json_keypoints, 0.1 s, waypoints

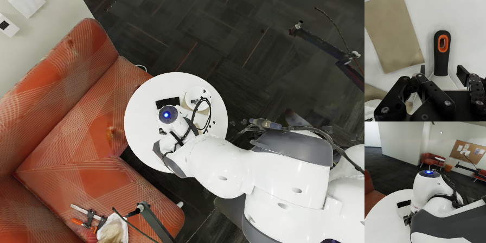R 549 141 75, -2 -1 -100, 64 77 -2, 62. Camera 414 239 998, 15 -18 -97, -77 -64 0
{"arm": {"points": [551.6, 142.4, 195.4, 522.9, 109.6, 76.3, 574.9, 172.7, 74.5]}}

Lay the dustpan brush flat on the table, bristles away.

{"arm": {"points": [557.4, 142.2, 154.2, 531.5, 110.9, 34.2, 582.6, 174.1, 34.3]}}
